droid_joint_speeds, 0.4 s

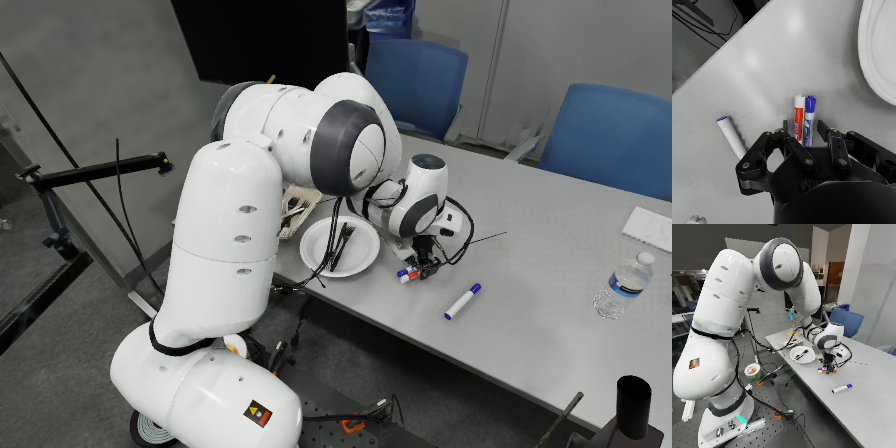R joints 2 35 -8 -120 8 154 23, 567 -71 23, -2 -1 -100, 57 82 -1, 57. Camera -69 -267 866, 58 40 -71, 50 -86 -8

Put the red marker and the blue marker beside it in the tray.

[0.00, 0.00, 0.00, 0.00, 0.00, 0.00, 0.00, 0.35]
